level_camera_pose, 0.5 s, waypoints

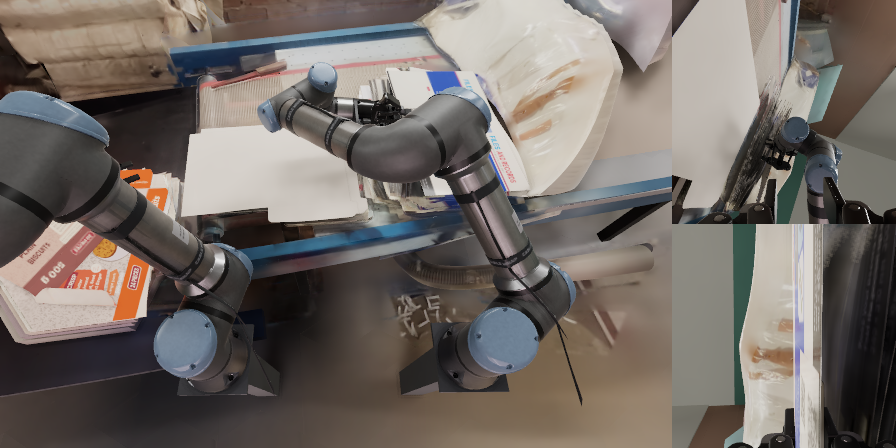R 211 799 795, 99 15 7, -15 99 -5, 20. L -500 721 530, 80 15 58, -7 -94 34, 35. Camera 941, 0 88 47, 100 0 0
R553700449599515507485599495020 L375680383580515558493406534035

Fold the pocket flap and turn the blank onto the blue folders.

R546698448599515507485599495020
